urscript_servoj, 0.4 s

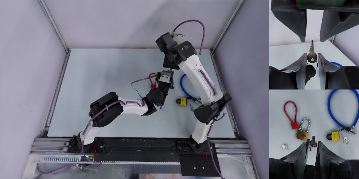R joints 34 105 125 -83 33 40, 356 -157 298, 63 -24 -74, -28 -96 7, 24. L joints -65 120 74 66 -42 4, 342 -156 256, 90 -34 27, -39 -90 17, 19. Camera -186 26 966, 51 1 -86, 1 -100 0
servoj([0.5931, 1.8335, 2.1758, -1.4422, 0.5741, 0.6989]) # right
rq_move(184) # right
servoj([-1.1318, 2.0949, 1.2985, 1.1596, -0.7370, 0.0759]) # left
rq_move(199) # left

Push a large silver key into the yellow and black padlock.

servoj([0.4576, 1.6496, 2.0427, -1.5041, 0.5120, 0.7094]) # right
rq_move(31) # right
rq_move(255) # left
